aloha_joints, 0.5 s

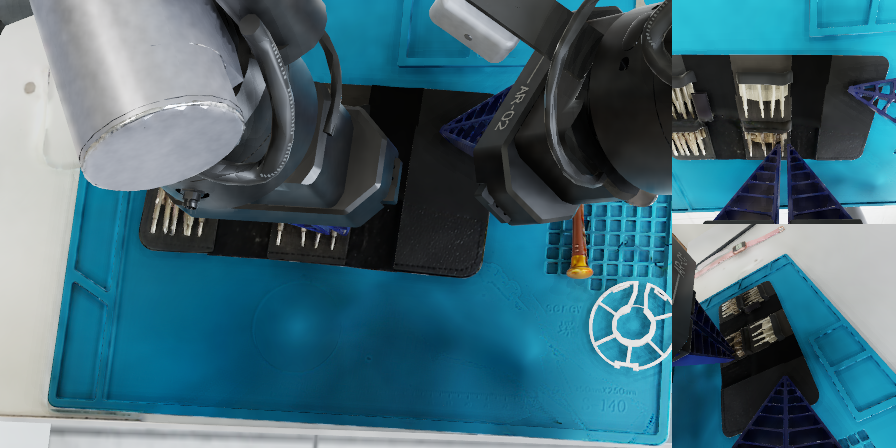R joints -43 -31 43 -72 -93 50 -136, 414 33 15, 13 81 -57, 89 -35 -30, 0. L joints -69 40 -69 -89 71 81 28, 363 97 20, 1 0 -100, -5 -100 0, 9. Camera 147 -196 869, 23 32 -92, 8 -95 -30
[-1.211, 0.701, -1.209, -1.553, 1.247, 1.420, 0.492, 0.08, -0.759, -0.540, 0.743, -1.256, -1.628, 0.864, -2.377, 0.00]

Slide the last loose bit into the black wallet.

[-1.214, 0.705, -1.208, -1.562, 1.255, 1.432, 0.490, 0.05, -0.757, -0.543, 0.747, -1.266, -1.616, 0.856, -2.365, 0.00]
